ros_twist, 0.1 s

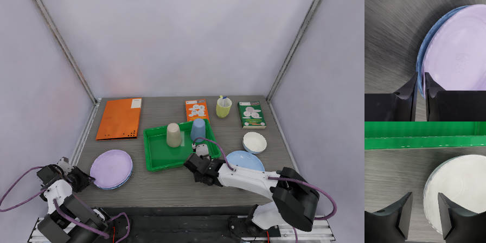R 215 -107 56, 58 1 -81, 17 -98 10, 38. L 193 415 50, 62 1 -78, 58 -68 45, 6. Camera -126 -23 882, 62 1 -78, 0 -100 -2

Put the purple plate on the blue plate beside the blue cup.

right_twist: {linear: {x: 0.000, y: 0.000, z: 0.000}, angular: {x: 0.00, y: 0.00, z: 0.00}}
right_gripper: {position: 0.000}
left_twist: {linear: {x: 0.000, y: 0.000, z: 0.000}, angular: {x: 0.02, y: -0.03, z: 0.01}}
left_gripper: {position: 0.024}
